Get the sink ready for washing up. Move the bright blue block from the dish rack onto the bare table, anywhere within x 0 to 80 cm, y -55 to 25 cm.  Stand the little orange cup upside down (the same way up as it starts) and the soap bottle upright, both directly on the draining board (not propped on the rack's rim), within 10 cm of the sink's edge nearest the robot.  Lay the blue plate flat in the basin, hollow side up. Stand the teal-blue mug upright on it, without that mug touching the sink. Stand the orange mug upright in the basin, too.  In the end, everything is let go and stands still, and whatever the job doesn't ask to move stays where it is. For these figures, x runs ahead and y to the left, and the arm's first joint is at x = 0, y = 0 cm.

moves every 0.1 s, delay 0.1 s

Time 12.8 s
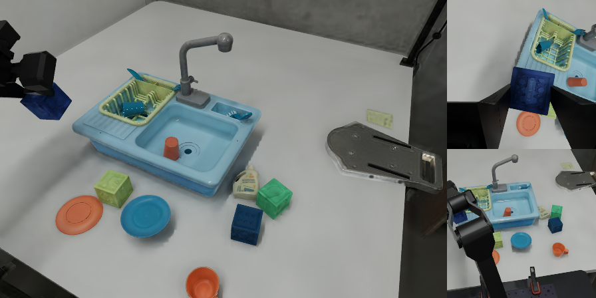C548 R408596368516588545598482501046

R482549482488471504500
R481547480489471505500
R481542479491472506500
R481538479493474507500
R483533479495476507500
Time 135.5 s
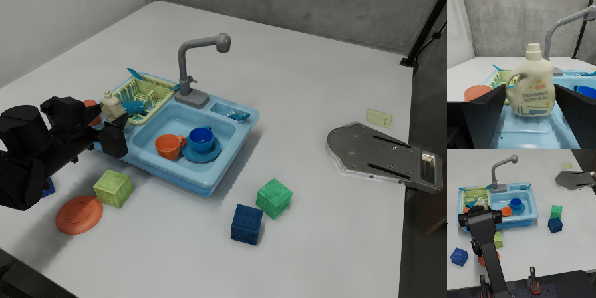C548 R439607378545508589589500455061

R500504501
R500504501
R501505500
R500505500
R500505500
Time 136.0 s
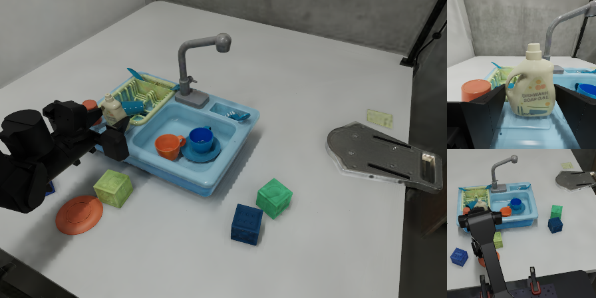C548 R439609378545508589589500455061

R500505500
R500504500
R500504500
R500505501
R500507500
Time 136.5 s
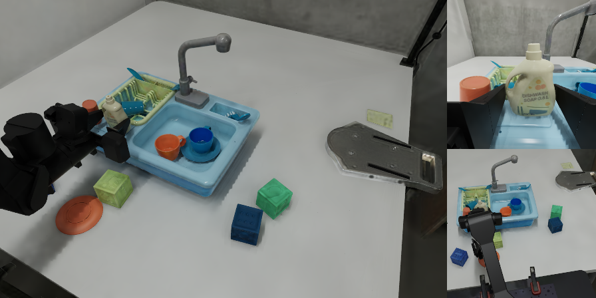C548 R440610378545507589589501455061

R500500500
R500500500
R500503499
R500503499
hold
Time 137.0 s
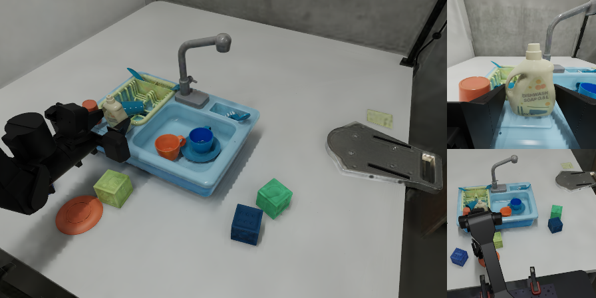C548 R440610378545507589589501455061

R500502500500500500515
R500502500500500500515
R500502500500500500510
hold
hold
hold
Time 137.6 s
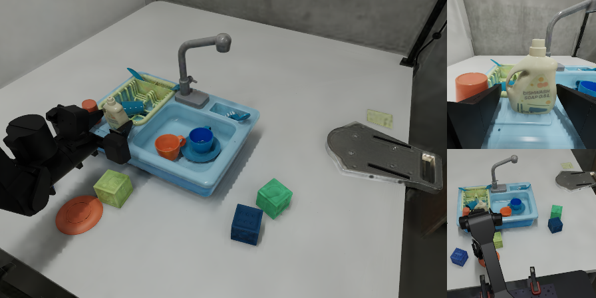C548 R440611378545507589589501455075

hold
R493484486
R485468472
R485464470
R490469475
R493472477
R492472477
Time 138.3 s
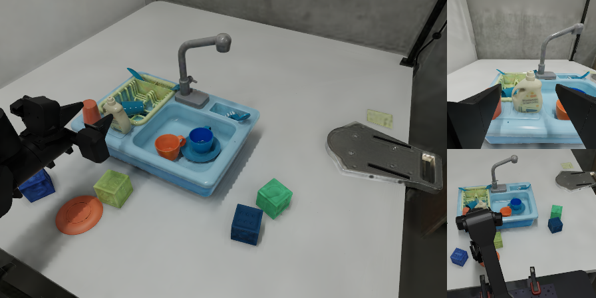C548 R434595366545507589589501455075

R495483486
R499495495
hold
hold
hold
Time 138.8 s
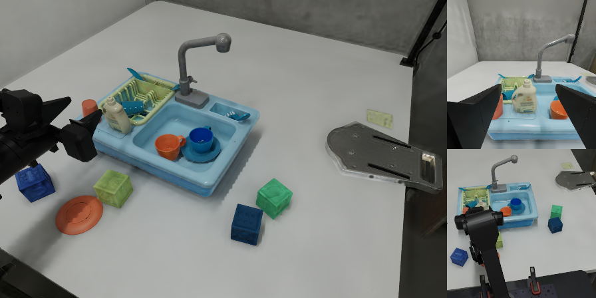C548 R433591363545507589589501455075

hold
hold
hold
hold
hold
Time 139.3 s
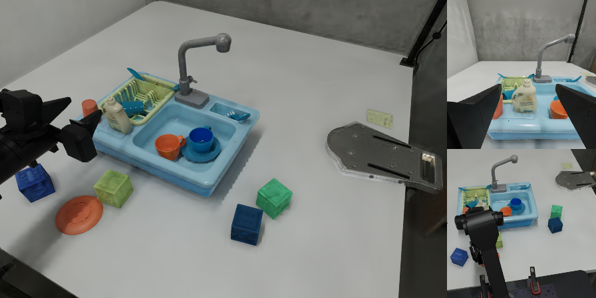C548 R433591363545507589589501455075

hold
hold
hold
hold
hold
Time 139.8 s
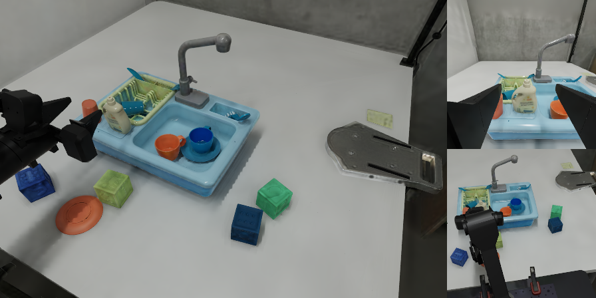C548 R433591363545507589589500455075

done
